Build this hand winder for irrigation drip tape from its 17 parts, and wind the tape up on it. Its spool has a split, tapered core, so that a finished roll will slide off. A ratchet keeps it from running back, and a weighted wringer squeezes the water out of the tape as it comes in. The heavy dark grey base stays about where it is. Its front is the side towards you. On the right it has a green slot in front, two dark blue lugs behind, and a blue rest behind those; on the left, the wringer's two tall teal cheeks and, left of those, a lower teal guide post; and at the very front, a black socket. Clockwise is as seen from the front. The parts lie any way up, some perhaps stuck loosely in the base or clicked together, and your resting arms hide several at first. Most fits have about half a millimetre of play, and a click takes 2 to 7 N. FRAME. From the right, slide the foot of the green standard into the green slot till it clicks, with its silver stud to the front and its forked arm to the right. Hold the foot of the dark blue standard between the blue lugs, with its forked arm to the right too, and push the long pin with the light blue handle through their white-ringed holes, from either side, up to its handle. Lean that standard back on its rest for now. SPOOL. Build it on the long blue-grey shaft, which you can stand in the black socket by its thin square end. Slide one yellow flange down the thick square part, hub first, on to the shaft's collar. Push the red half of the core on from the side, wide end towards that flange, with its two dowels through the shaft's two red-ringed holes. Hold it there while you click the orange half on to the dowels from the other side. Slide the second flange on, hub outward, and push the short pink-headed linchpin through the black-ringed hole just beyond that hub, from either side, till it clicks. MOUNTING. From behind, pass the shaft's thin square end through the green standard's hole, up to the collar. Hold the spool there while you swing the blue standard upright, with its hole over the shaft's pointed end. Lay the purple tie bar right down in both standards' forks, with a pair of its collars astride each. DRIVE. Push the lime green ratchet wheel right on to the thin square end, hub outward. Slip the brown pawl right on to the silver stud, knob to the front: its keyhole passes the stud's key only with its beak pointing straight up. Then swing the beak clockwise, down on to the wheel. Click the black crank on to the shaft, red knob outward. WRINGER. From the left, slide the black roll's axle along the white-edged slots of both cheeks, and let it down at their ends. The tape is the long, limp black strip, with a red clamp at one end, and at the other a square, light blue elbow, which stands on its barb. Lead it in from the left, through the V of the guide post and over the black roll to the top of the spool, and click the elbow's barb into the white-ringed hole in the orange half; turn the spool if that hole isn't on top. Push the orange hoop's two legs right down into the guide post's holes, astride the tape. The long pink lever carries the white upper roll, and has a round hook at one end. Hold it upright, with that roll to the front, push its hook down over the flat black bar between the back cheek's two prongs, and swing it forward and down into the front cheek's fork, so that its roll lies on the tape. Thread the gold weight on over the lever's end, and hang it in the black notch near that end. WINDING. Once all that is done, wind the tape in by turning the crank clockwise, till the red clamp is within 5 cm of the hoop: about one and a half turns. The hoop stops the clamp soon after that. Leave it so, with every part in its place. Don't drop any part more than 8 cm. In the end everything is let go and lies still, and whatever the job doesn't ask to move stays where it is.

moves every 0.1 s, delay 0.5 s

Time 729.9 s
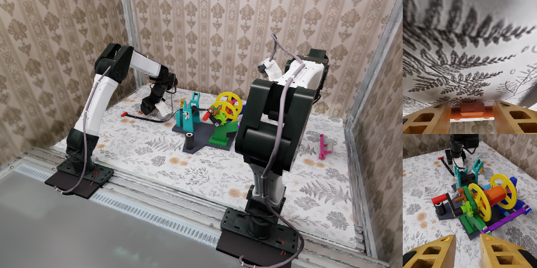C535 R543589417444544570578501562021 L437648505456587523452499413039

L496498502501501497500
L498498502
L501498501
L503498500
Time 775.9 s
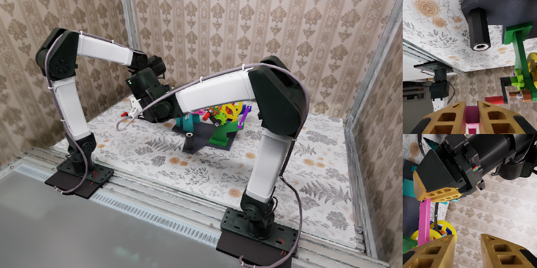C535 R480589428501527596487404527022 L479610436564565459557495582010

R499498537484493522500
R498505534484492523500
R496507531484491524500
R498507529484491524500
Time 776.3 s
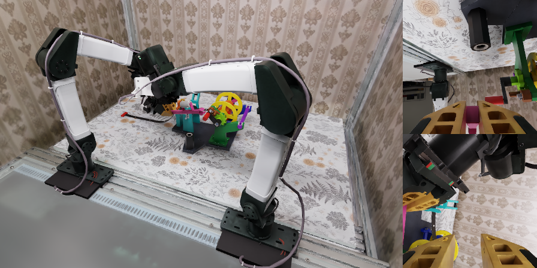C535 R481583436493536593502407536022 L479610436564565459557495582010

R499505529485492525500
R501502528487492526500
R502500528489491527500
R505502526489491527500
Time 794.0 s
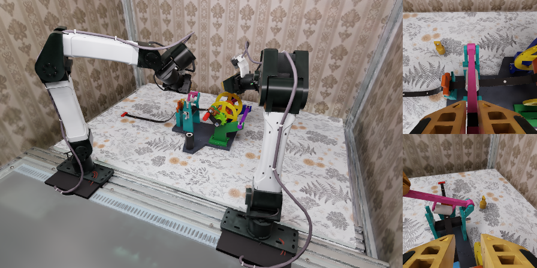C535 R524597465425527560562501578022 L488599455526562574594500467010

L498508491498500497500
L498506492498500497500
L499507491498500497500
L499505492498500497500
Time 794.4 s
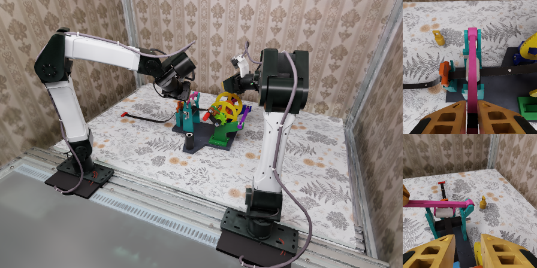C535 R524597465425527560562501578022 L487604453524564573595501468010

L499505491498500498500
L498506491
L498506491
L498505491
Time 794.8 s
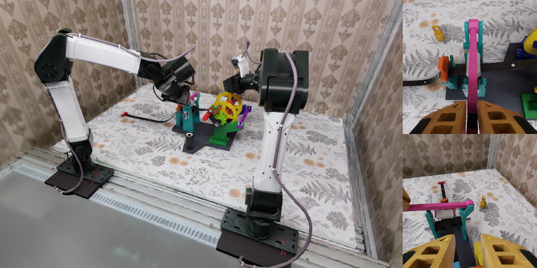C535 R524597465425527560562501578022 L487608452523564573595502468010

L498503492
L498503492
L498502492
L498502492
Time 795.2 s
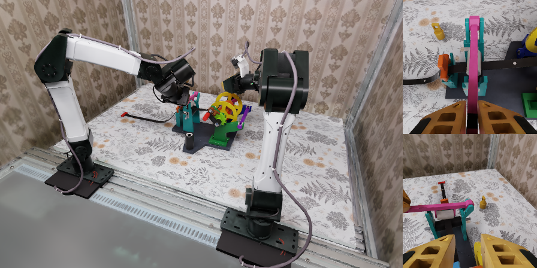C535 R524597465425527560562501578022 L486609452523565573595502468010

L498501493
L497500493
L498499494
L498499494
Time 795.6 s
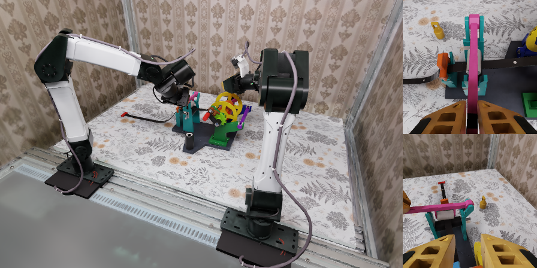C535 R524597465425527560562501578022 L486609452523565573595501468010

L498499494
L500500496
L502502498500501500500
L503503498
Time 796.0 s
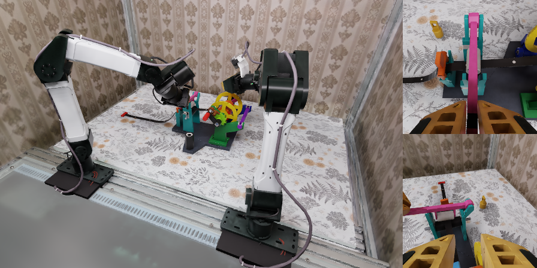C535 R524597465425527560562501578022 L487610452524564573595499469010

L502506499500500500500
L502508500
L502510500
L501512501
L501510501
L501508501
L501506501
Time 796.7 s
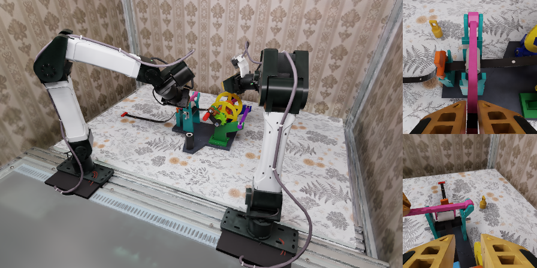C535 R524597465425527560562501578022 L487610451525564573595498469010

L501506502
L501506502
L501506501
L501506501
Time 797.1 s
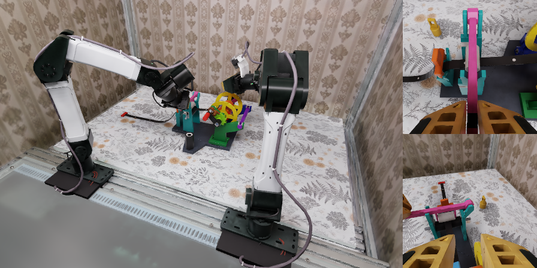C535 R524597465425527560562501578022 L487612451525564573595498469010

L501505501
L500504501
L500502501
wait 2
L500500501500500501515
L500500501500500501515
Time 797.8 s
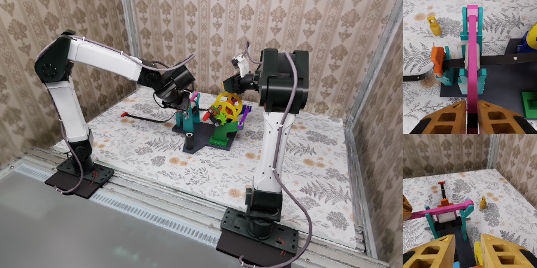C535 R524597465425527560562501578022 L487613451525564573595499469010

L500499501501500500510
L500496501
L500496501
L501494501
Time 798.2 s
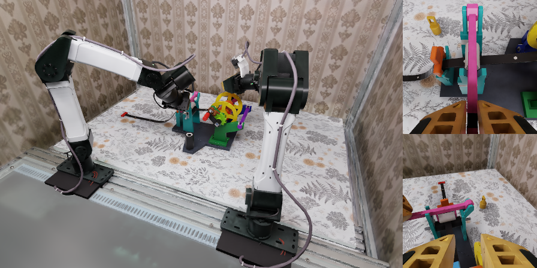C535 R524597465425527560562501578022 L487613451524564573595499469012

L501494501
L501494501
L501494501
L501495501
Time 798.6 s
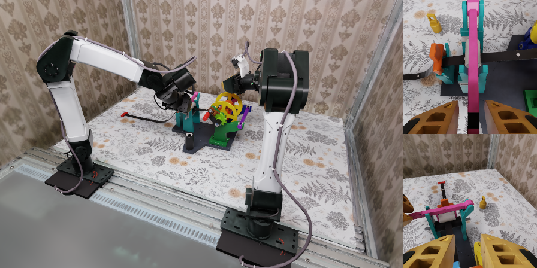C535 R524597465425527560562501578022 L487615451523565572595500469024

L501495501
L501495501
L501495501
L501495501
L501495501
L501495501
L501496501
L501497501
L501498501
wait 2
L497486499499500502500
L494473498
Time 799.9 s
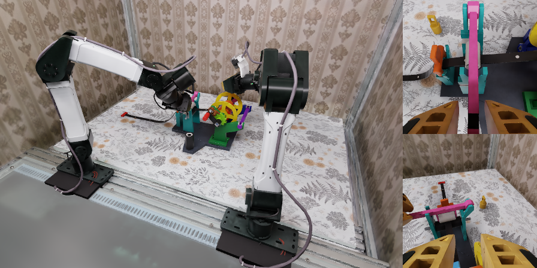C535 R524597465425527560562501578022 L487614451524564573595499469024

L497462499
L498460500499500500500
L497477499
L493496497498500505500
L492506496498500507500
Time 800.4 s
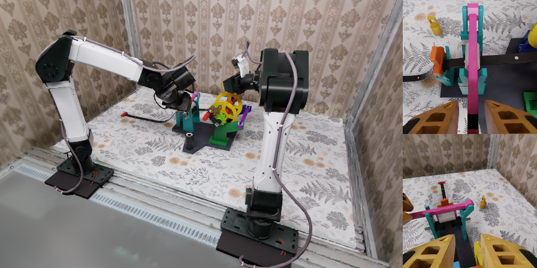C535 R524597465425527560562501578022 L487612451524564573595499469024

L493506497498500506500
L494505498498500505500
L496504498498500504500
L497503499499500503500
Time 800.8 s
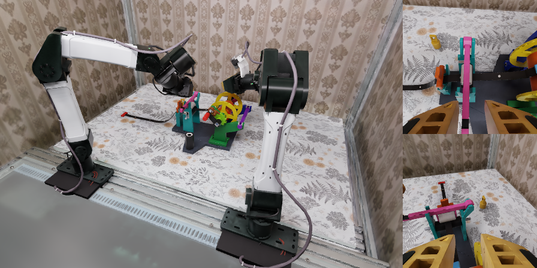C535 R524597465425527560562501578022 L489600452527561574595495469024

L499502499
L500502500
hold
L501501500
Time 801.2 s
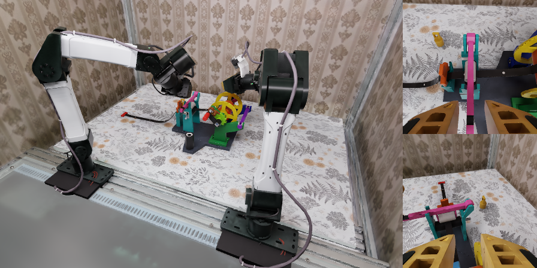C535 R524597465425527560562501578022 L488601452525563573595498469024

L502502500
L501502500
L501502500
L501502500
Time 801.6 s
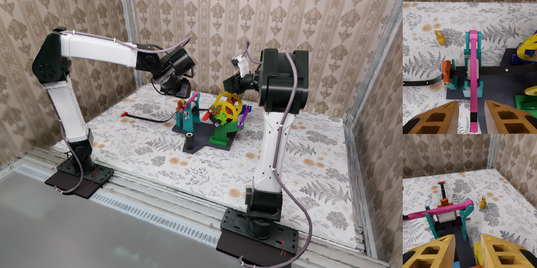C535 R524597465425527560562501578022 L487601451524564573595499469024

L501502500
L501502500
L501502500
L501502500
L501502500
L501502500
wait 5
R507497489498499501500 L496494489498502502500
R514494477497499501500 L492488478496503504500
R523491467496501500500 L490478488494504504500
R526487459497502499500 L488469503492504503500
R516487462 L487474510492503502500
R507492460497500499500 L486483521491503504500
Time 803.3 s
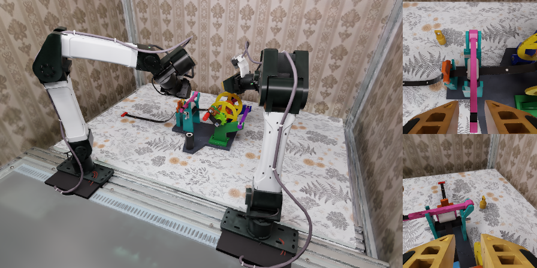C535 R524597465425528560562501578022 L487601451524564573595500469024

R502498457495501499500 L487493526491505506500
R502500452494502499500 L489495533490506506500
R502497462496502499500 L493500522491506505500
R501497463496502498500 L496502521491508505521
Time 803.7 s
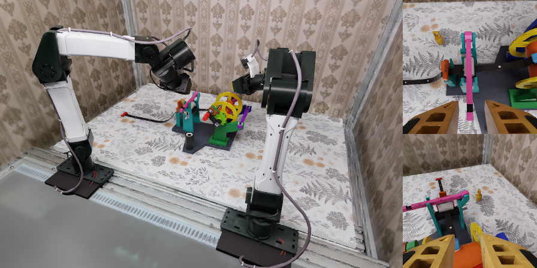C535 R533595460428530563566502575022 L487594450525566571594499467024

R500501461494503498500 L497503523490509505521
R502504454493504498500 L497500532490508504512
R502503463494503498500 L496501524492506503500
R501502465495503498500 L498503522493507502500
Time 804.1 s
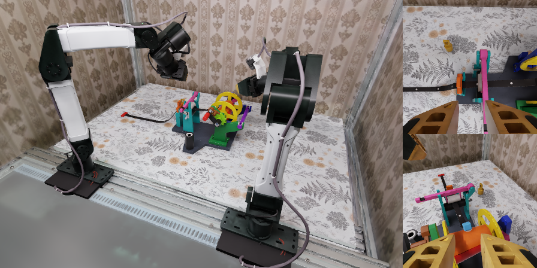C535 R536593449431533564568503573022 L483589462523570568595499469024

R501504466494503498500 L501503523493508501500
R503504461494505498500 L504501532493508499500
R502503465495504498500 L501501530494506499500
R500504468495503498500 L500510526494506500500
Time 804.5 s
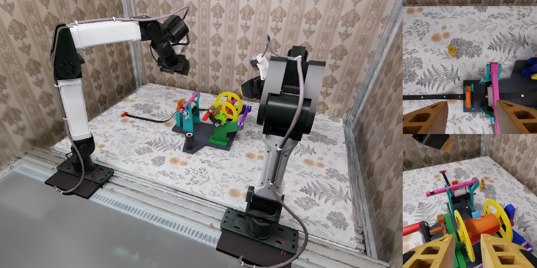C535 R538591439434535566571502570022 L482588473522574563595500467044

R499505472495502499500 L501518523494507501500
R499506471495503499500 L501523528494506500500
R498506475496502499500 L501519525495505499500
R497505477496502499500 L504521524496505498500
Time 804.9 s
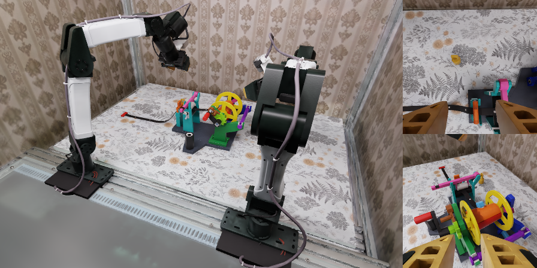C535 R541589431438538568574502567022 L481588484523577560594499466044

R497505480496501500500 L507521522498506496500
R498506480496502500500 L509526524499506496500
R497506483497501500500 L508521519499505496500
R497505485497501500500 L505530515498504497500
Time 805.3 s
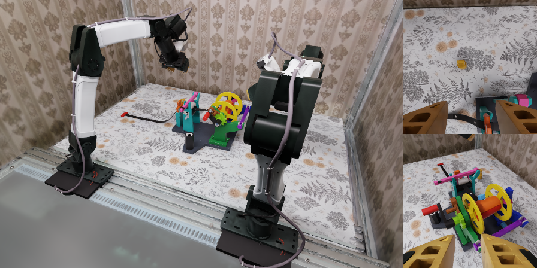C535 R542588425441540570577500564022 L479595493520580556594501465044

R497506488497500500500 L504538511497504498500
R498506489497501501500 L502546512496504498500
R498506490497501501500 L503538511496504498500
R497505490 L503536510497504498500
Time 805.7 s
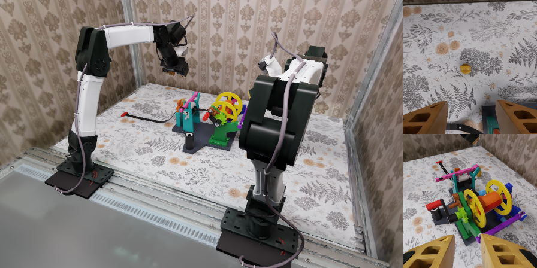C535 R543587421443542571578500563022 L479602500521582554593501463044

R496505491 L504530508498504497500
R495505491 L504530507498503497500
R495505491 L504527506497503498500
R495505491 L503525506497503498500
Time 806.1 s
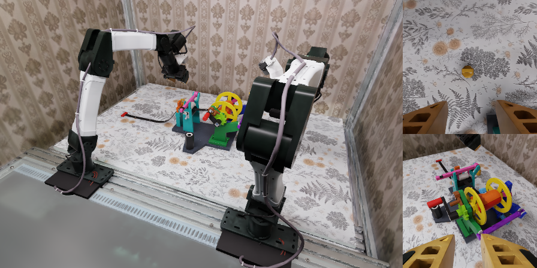C535 R544588420444542571579500562023 L478612503520583552593501463044

R496504493 L503521504497503497500
R498503496 L502519503497503497500
R500503498 L502519503497503498500
R500502499 L502519502497503498500
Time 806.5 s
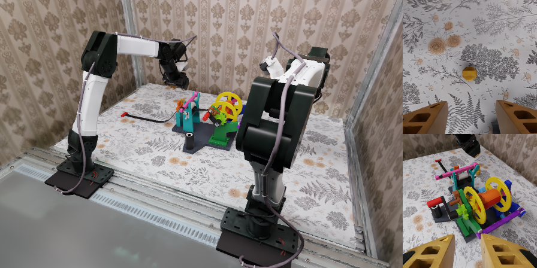C535 R544588419444543571579500562023 L478620506520584551593501462044

L501519501497502498500
L500519500496502498500
L500518500496502499500
L500516500496502499500
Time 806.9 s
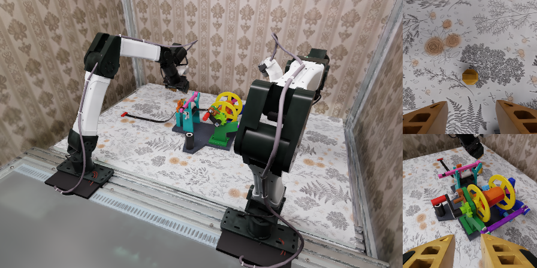C535 R543588417444543571579501562023 L479624508520584551593501462044

L500513499497502498500
L500509499497502498500
L500507499497502498500
L500507499497502498500
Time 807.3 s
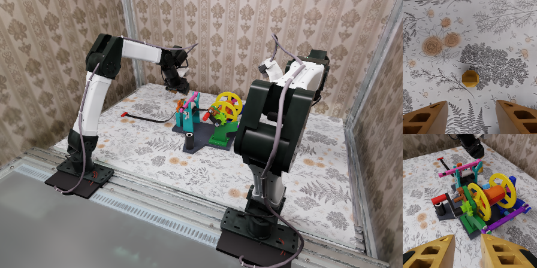C535 R543589417444544570579502561023 L479627508519584550593501462044

L500507499497502498500
L500507499498502498500
L501507498498502499500
L501505498
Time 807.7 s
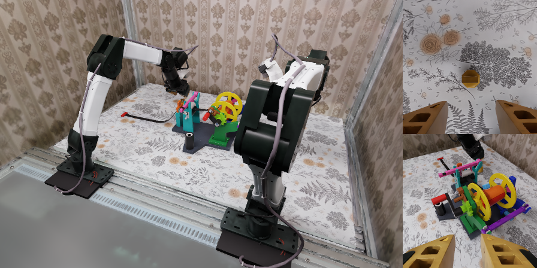C535 R543589417444544570579502561023 L479629508519585550593502462044

L502502499
hold
hold
hold
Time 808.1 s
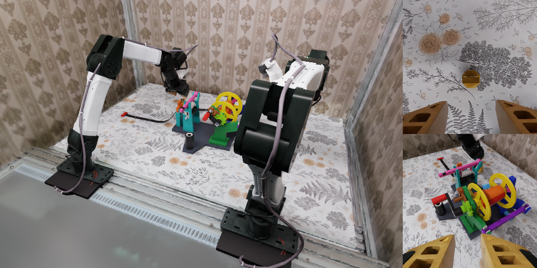C535 R543589417444544570579502561023 L478630509520585548592500462044

L501501502
L501503504502500499500
L502505506
L502504505
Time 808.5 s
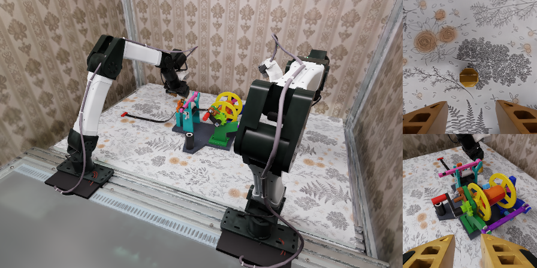C535 R543589417444544570579502561023 L479631508521586547592499460044

L501506505
L500507505501499499500
L499506504
L499506505
L500506506
L502507507
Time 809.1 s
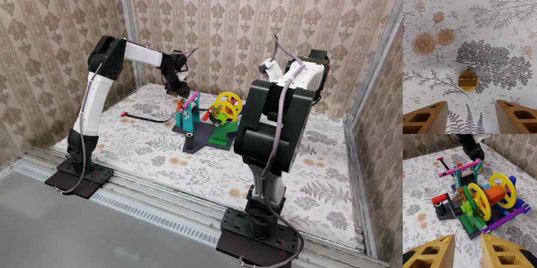C535 R543589417444544570579502561023 L479633509522585548592499460044

L502507507
L503502507502499499500
L504498508503499498500
L504498509503499498500
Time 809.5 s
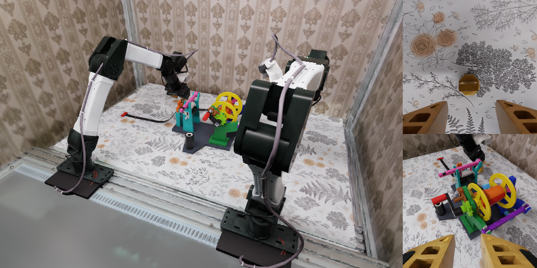C535 R543589417444544570579502561023 L479634510522585548592499460044

L503499508
L503502508
L503502509
L503499509
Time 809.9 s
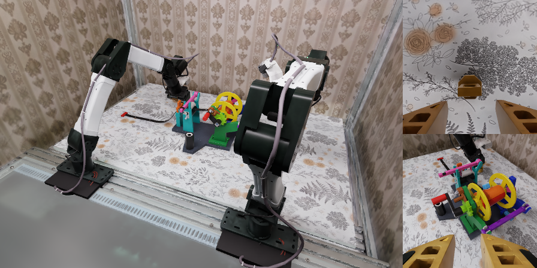C535 R543589417444544570579502561023 L479638511521585547592499461044

L503498510
L504496511503499498500
L505494511503500498500
L504496510
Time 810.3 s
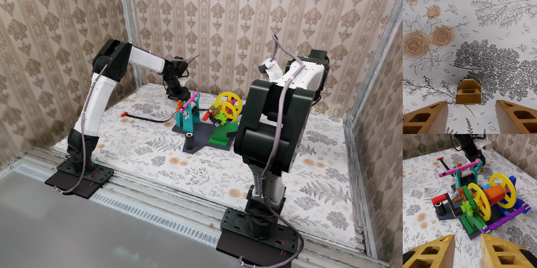C535 R543589417444544570579502561023 L480640511522585548592499461044

L504496509502500499500
L503496509
L503495508
L503493508
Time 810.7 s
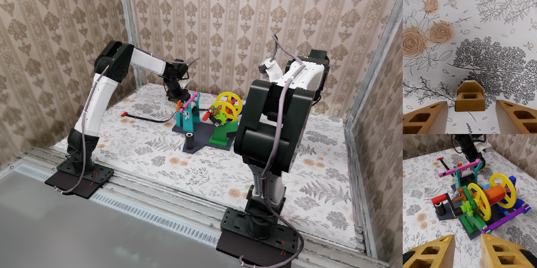C535 R543589417444544570579502561023 L480643512521586547592499461044

L504491508502499498500
L504490508
L503490507
L503491506
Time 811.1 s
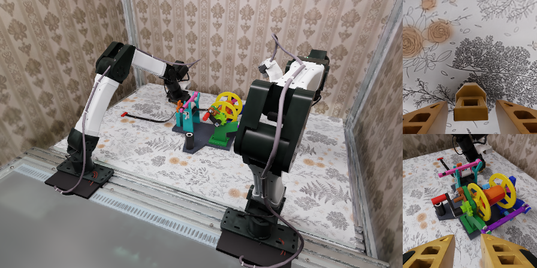C535 R543589417444544571579502561023 L480645513521586547592499461044

L502492505
L501495503
L500497501
hold
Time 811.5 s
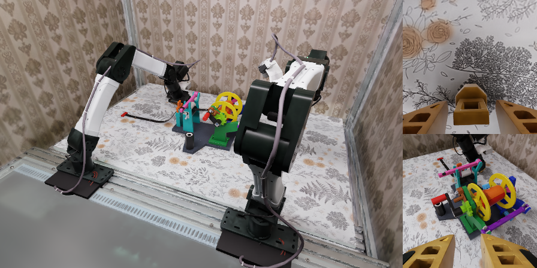C535 R543589417444544571579502561023 L480645513521586547592499461044

hold
hold
hold
hold
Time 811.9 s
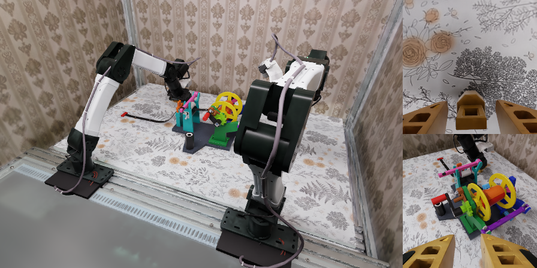C535 R543589417444544571579502561023 L481643515522585549592499461044

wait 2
L499501499500500501460
L499501499500500501460
L499501499500500500476
L500501499500500500480
L500501499500500500480
L500501499500500500480
hold
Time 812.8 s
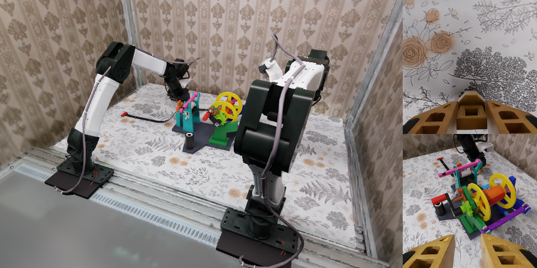C535 R543589417444544571579502561023 L481643515522585549592499461022

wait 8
L497490496498499502490
L494478493497499503490
L494459490497498503490
L496440489498498502490
L502420485500498501490
L504424491504499498490
L507415486505499498490
L509414476505499498490
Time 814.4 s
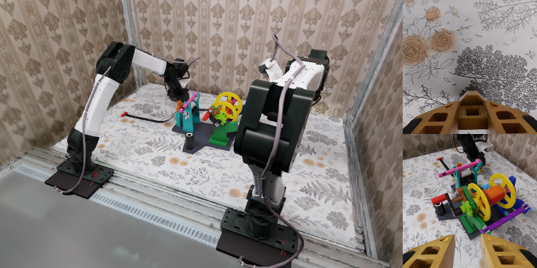C535 R543589417444544571579502561023 L480643514520586547592499461021

L508428481504499499490
L507425475505498499490
L506423469505497499490
L502434475505497500490
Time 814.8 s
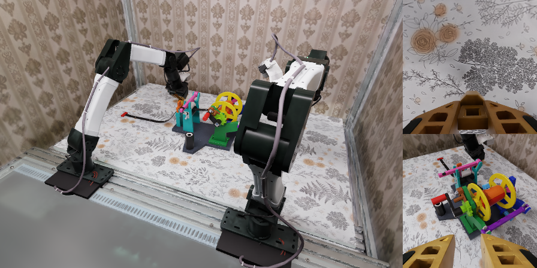C535 R543589417444544571579502561023 L479633511517589542593499463021

L504428469506497499490
L503433466506497499490
L502437461507496499490
L502443459506496499490
